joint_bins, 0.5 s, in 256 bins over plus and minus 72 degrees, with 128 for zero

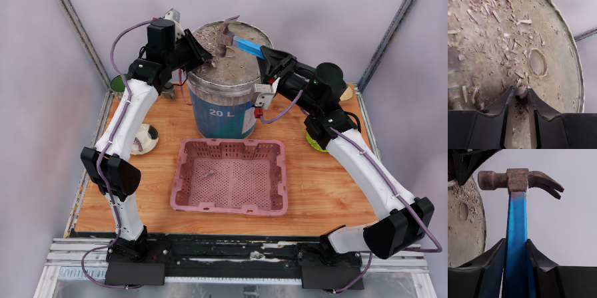R joints 26 79 80 7 -26 -81, 387 -68 485, 60 79 14, 0 -17 99, 25. L joints -19 108 121 -33 9 -38, 498 83 388, 82 -45 -34, -16 -76 63, 16. Camera -175 5 968, 51 3 -86, 2 -100 -2

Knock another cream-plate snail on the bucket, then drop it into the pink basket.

128 132 133 128 128 128 0 128 128 127 129 128 128 0
